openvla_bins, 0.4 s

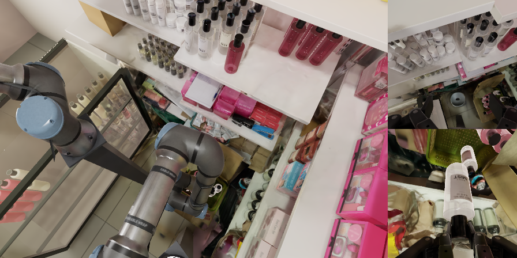R 104 356 1158, 67 42 61, 23 -90 36, 27. L -211 -374 515, 35 5 94, 65 70 -28, 88. Camera 645, 0 -37 -93

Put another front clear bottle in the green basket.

137 137 136 128 126 124 0 128 128 128 128 128 128 255
